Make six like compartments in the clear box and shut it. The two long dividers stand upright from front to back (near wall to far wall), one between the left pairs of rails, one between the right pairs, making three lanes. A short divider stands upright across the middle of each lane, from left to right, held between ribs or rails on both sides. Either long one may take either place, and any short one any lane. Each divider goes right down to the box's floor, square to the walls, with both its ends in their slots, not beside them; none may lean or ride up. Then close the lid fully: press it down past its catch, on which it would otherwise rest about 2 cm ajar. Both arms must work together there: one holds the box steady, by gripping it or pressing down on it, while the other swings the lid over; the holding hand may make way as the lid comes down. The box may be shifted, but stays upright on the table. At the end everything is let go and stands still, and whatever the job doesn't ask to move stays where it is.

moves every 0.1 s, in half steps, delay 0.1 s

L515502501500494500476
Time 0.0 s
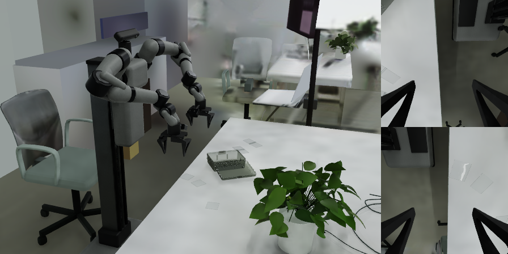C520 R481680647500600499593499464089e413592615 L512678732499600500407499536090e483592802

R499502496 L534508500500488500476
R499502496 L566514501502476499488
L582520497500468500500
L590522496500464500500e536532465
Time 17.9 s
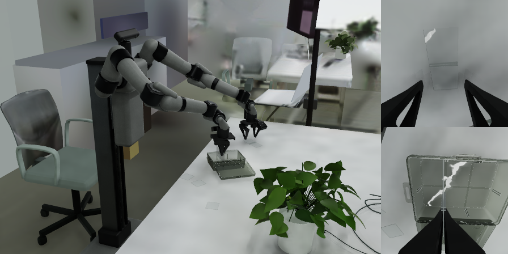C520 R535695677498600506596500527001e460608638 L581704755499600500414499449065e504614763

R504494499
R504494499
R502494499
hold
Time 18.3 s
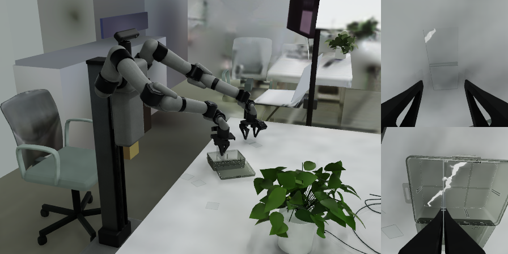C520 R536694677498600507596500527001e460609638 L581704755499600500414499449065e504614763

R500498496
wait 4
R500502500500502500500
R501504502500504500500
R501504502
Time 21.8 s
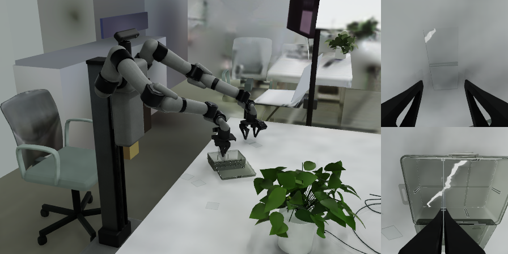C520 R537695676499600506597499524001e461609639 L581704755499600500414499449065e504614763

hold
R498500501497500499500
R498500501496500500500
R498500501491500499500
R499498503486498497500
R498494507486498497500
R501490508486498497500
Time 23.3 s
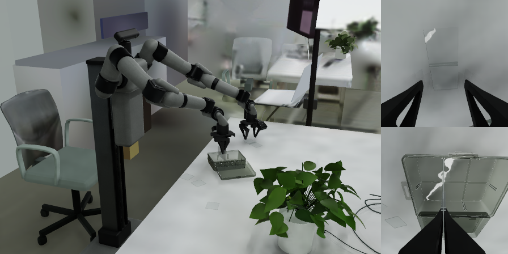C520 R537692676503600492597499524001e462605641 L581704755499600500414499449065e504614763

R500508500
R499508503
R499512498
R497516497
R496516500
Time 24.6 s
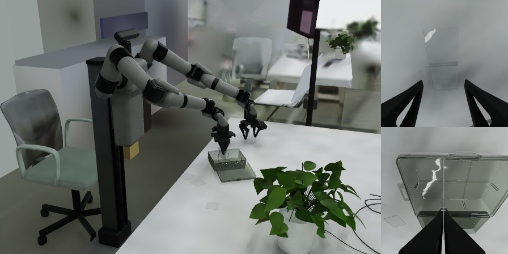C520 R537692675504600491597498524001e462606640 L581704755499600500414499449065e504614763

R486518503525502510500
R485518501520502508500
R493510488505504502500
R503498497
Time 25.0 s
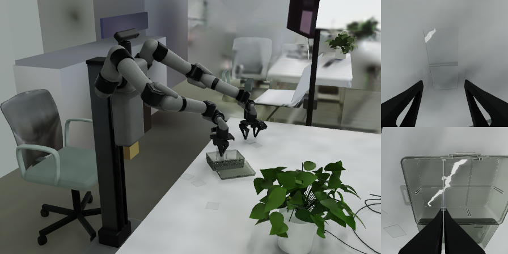C520 R535695677499600502597501524001e461608639 L581704755499600500414499449065e504614763

R504496500
R504496500
R504496500
R504496500
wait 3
R500496500504498500500
R499492498509494501500
R500494496504496500500
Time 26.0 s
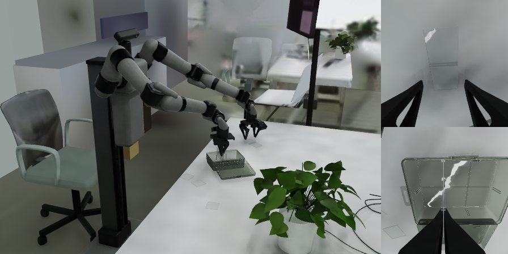C520 R535694677499600505597500525001e461608638 L581704755499600500414499449065e504614763

R497500492
R497502497
R497502499
R497504499
R497504497
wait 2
R498500494489500498500
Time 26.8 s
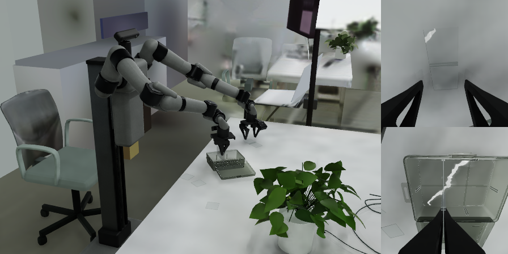C520 R536694677499600506597499526001e460608638 L581704755499600500414499449065e504614763

R496498489476500494500
R500500500500500500500
R500500500500500500499
R500500494
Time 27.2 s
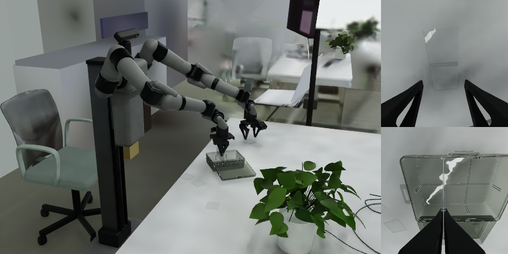C520 R535694675500600500597500525001e460607638 L581704755499600500414499449065e504614763

R498500494493500498500
R500500504
R500498504
R499496503496498500500
R500494500493498498500
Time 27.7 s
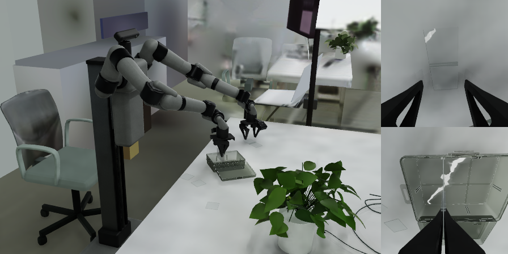C520 R535694673501600498597500524001e460607638 L581704755499600500414499449065e504614763

R502494495490496497500
R502494495490496495500
R500494496490496497500
R500500500
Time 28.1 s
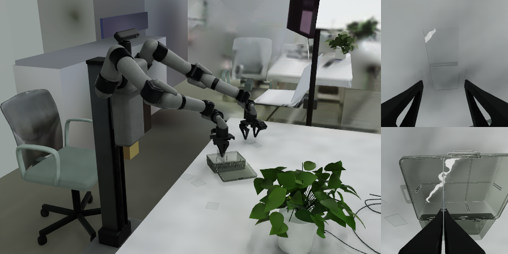C520 R535694671503600491597500525001e461606639 L581704755499600500414499449065e504614763

R503504503
R501510504
R500510504
R497510503
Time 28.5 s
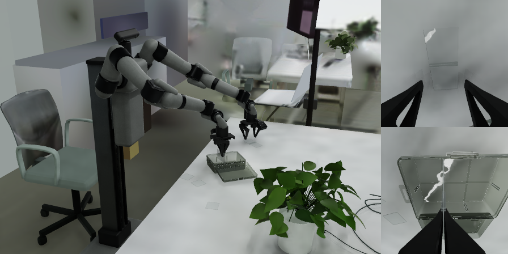C520 R536694671503599490596499526001e461605639 L581704755499600500414499449065e504614763

R500510504
R501510504
R500500500
R500500500
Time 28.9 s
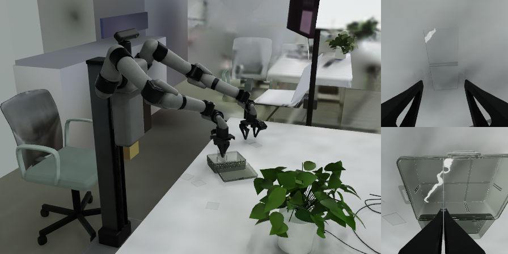C520 R536694671503599490596500526001e461606639 L581704755499600500414499449065e504614763

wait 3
R500502500504500500500
R499502498510500503500
R500502500512500504500
R500502494512502504500
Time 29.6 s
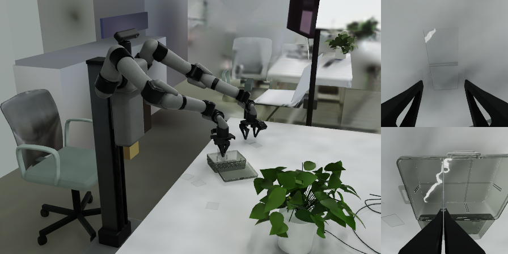C520 R536694673503600494596499528001e461606639 L581704755499600500414499449065e504614763

R497504492512502504500
R497504492512500504500
R498506494512498504500
R496498495508498504500
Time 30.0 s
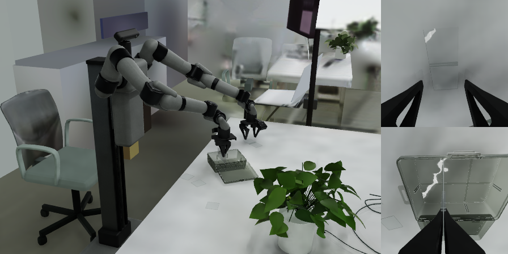C520 R537694672501600501596499528001e460607638 L581704755499600500414499449065e504614763

R493492498503496501500
R496486500
R497482499
R499482503
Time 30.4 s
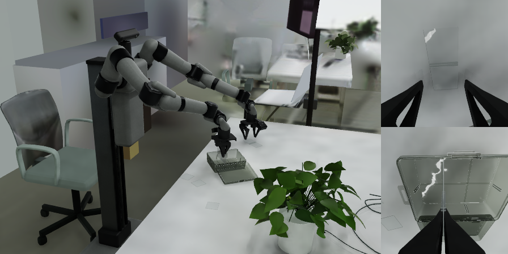C520 R536693671500600504596499529001e459607637 L581704755499600500414499449065e504614763

R499484503
R498494501
R500502500
R500506500
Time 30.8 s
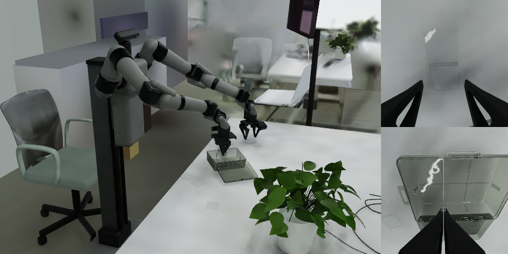C520 R536692671500600504596499529001e459606636 L581704755499600500414499449065e504614763

R498510501
R499512498
R499514498
R499508498
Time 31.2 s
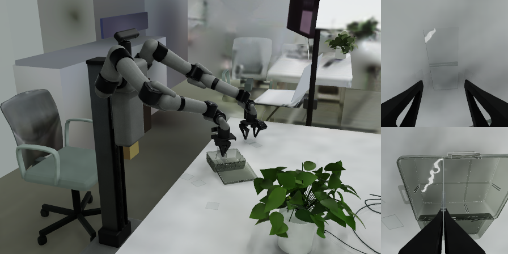C520 R536693671500600504596499529001e459607636 L581704755499600500414499449065e504614763

R501506502
R501504502
R501504502
R499504503
R499504503
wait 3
R497504503501500502500
R494504507503500503500
R494506507
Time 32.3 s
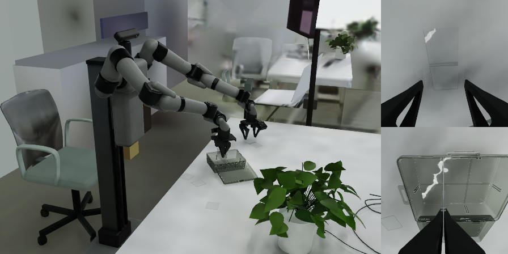C520 R536694671500600504596499529001e459607636 L581704755499600500414499449065e504614763

R495506504
R497506503
R499508503
R499508503
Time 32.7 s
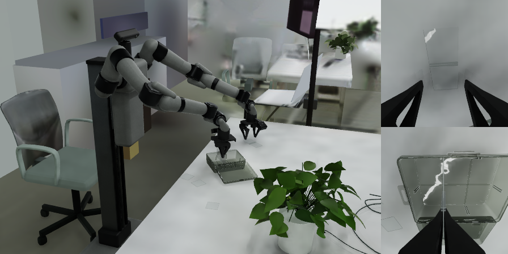C520 R536694671499600504596499529001e459608637 L581704755499600500414499449065e504614763

R500500500500500500500
R500500500
hold
hold
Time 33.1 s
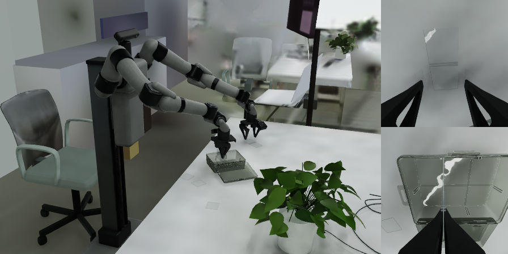C520 R536695671499600504596500529001e459608637 L581704755499600500414499449065e504614763

R500496500
R500492500
R500484500503498501500
R499476498
R499474503503496501500
R499472498503496501500
R501476497
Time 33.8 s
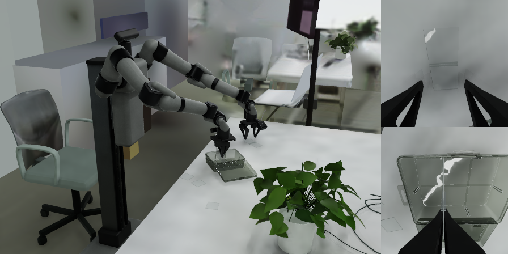C520 R535693672498600506595500532001e459607636 L581704755499600500414499449065e504614763

R503478497
R504486499
R504492500
R504496500
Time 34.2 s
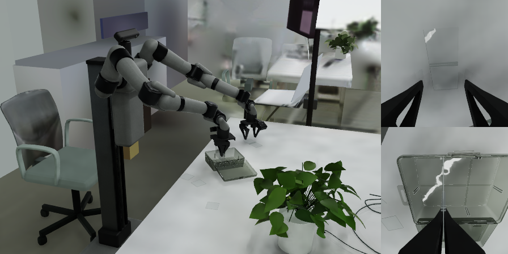C520 R535693672498600506595500532001e459607636 L581704755499600500414499449065e504614763

R504500500
R504502500
R505504496
R506498498
R507492502
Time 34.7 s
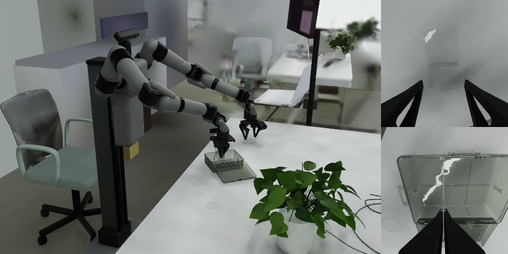C520 R534695671497600506595501532001e458608636 L581704755499600500414499449065e504614763

R507492502
R507492502
R507492502
R507492502
R504494500
hold
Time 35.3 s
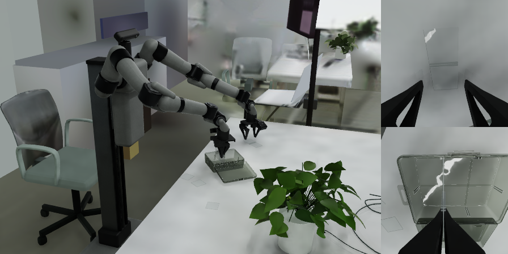C520 R535694671497600506595501532001e459608636 L581704755499600500414499449065e504614763

hold
R499496503500498500500
R497492503
R497490503
R498492501
R496496501
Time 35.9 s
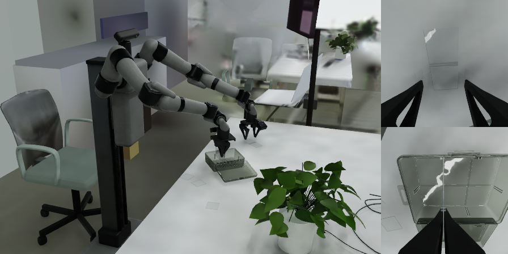C520 R535693672498600507594500533001e459607636 L581704755499600500414499449065e504614763

R496498500
R496498500
R496498501
hold
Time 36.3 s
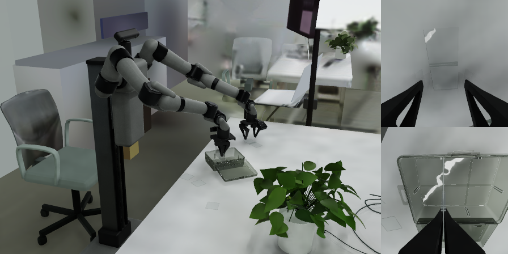C520 R535693672498600507594500533001e459607636 L581704755499600500414499449065e504614763

hold
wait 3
R498496501500498500500
R494492502
R494492502
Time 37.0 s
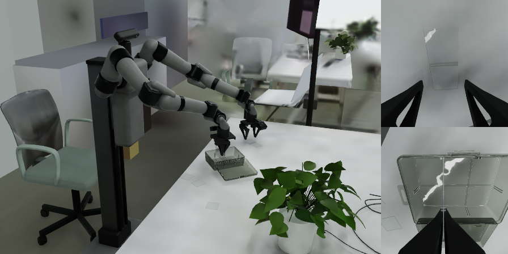C520 R535692673499600507594499534001e459607636 L581704755499600500414499449065e504614763

R495498498
R496502495
R496504495
R498502494
R499502496
R499502496
R499502496
R499502496
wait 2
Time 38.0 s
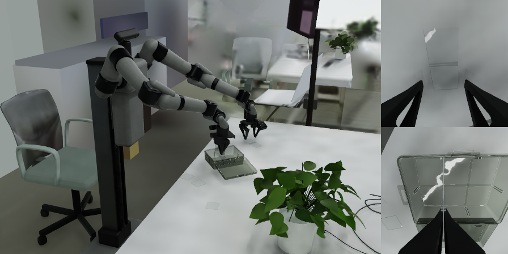C520 R534691673498600507594499535001e458606636 L581704755499600500414499449065e504614763

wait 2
R498502505
R496504508497500499500
R498504507
R502500510
R505500507
R506502504
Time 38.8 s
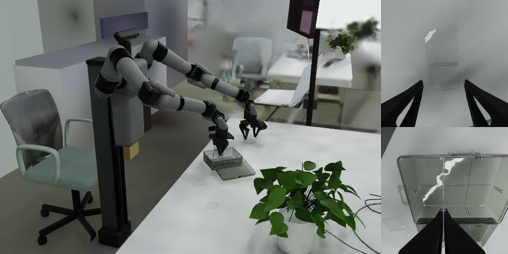C520 R533693673497600506594501534001e458606636 L581704755499600500414499449065e504614763

R506504504
R506504504
R506506504
R507506506
R505506507
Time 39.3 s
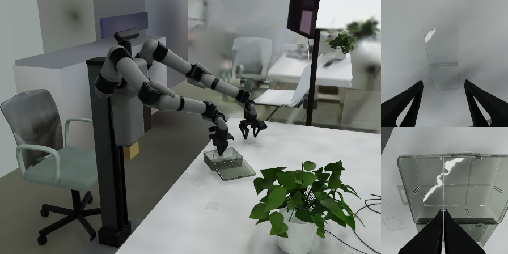C520 R533693673497600505594501534001e458607636 L581704755499600500414499449065e504614763

R505508507
R507510506
R507512506
R507508506
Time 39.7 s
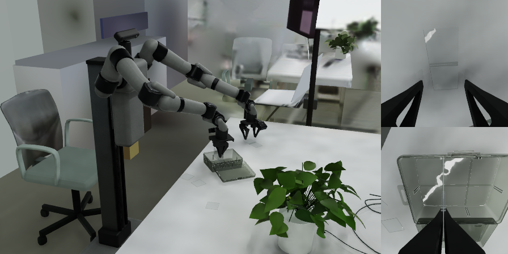C520 R533695673497600505594501533001e458607636 L581704755499600500414499449065e504614763

R507508506
R505512507
R500500500500500500500
R500500500
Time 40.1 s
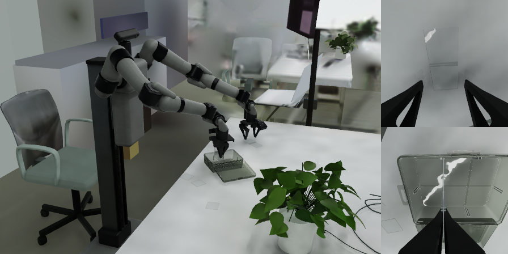C520 R534695673498600505594501533001e459608636 L581704755499600500414499449065e504614763

hold
R501502504
R501496504
R503492501
R500486504502498499500
R500478504504496499500
R499476503503494497500
R498480501502494499500
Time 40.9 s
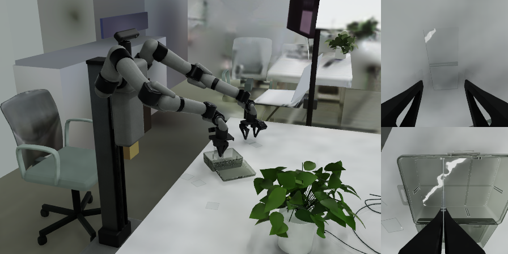C520 R533693673498600506594500535001e458607636 L581704755499600500414499449065e504614763

R501484502
R501486504
R504494505
R504500505
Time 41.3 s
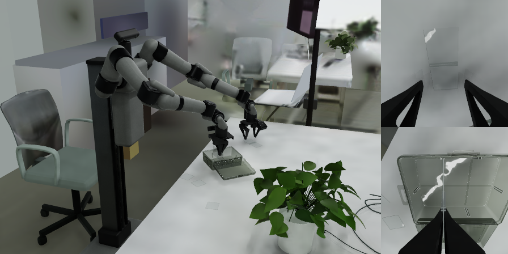C520 R533692673497600506593501536001e458606635 L581704755499600500414499449065e504614763

R504504505
R504508505
R503510503
R504512500
R504506505
